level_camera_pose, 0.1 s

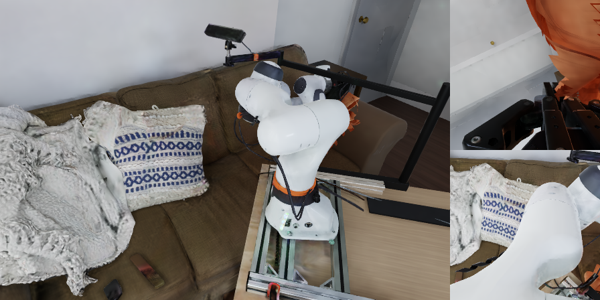R 592 616 1382, 79 23 57, -41 89 21, 5. Camera 1041, 0 59 80, 100 0 0
R648654596579523557459589521005

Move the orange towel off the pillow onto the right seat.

R649638596581510558468591528000
